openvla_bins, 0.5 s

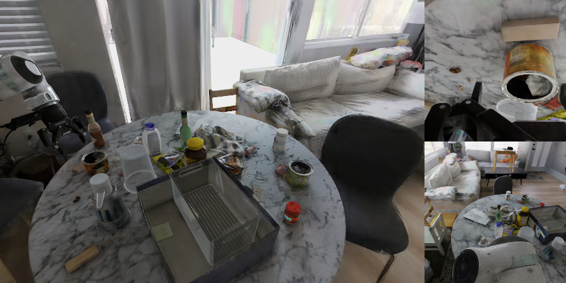R -497 26 797, 40 87 27, 35 -42 84, 88. Camera 583, 1 -82 -57

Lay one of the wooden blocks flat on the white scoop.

118 140 149 151 96 151 254
